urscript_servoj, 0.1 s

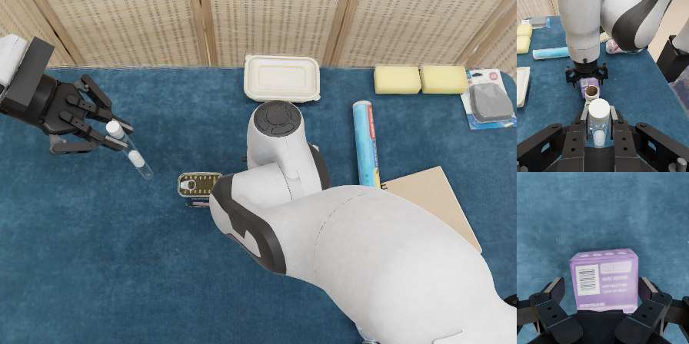R joints 29 31 0 -116 1 147 66, 529 32 41, 0 1 -100, -100 -10 0, 85. L joints 4 4 20 -119 -45 94 85, 495 276 308, -2 -76 -65, -100 3 1, 21. Camera 253 21 862, 36 4 -93, 15 -99 1
servoj([0.4981, 0.5416, -0.0078, -2.0260, 0.0226, 2.5701, 1.1595]) # right
rq_move(1) # right
servoj([0.0707, 0.0692, 0.3435, -2.0790, -0.7789, 1.6437, 1.4905]) # left
rq_move(192) # left

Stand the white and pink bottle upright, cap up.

servoj([0.4644, 0.2586, -0.0257, -2.2209, 0.1592, 2.4826, 1.3565]) # right
servoj([-0.0183, -0.0142, 0.2540, -2.1908, -0.8764, 1.7867, 1.4055]) # left
rq_move(254) # left
